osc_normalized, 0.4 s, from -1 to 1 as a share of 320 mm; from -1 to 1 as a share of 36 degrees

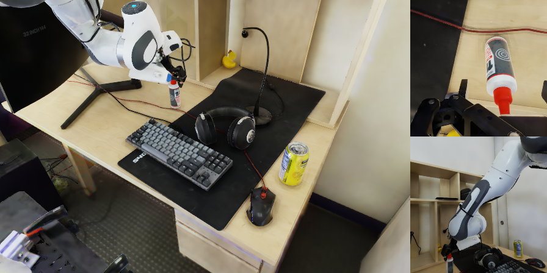R 746 180 115, 42 10 -90, -24 97 -1, 88. Camera 76 -456 624, 62 44 -64, 58 -82 -1

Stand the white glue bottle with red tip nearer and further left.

[0.037, 0.009, -0.082, 0.000, 0.000, 0.000, -0.95]
